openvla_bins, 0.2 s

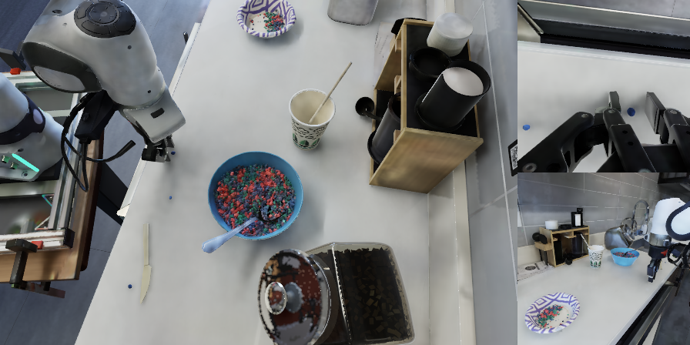R -195 -47 738, -1 43 90, 12 -90 43, 31. Camera 651, -1 -45 -90

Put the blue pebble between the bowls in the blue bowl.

127 128 128 129 129 127 87
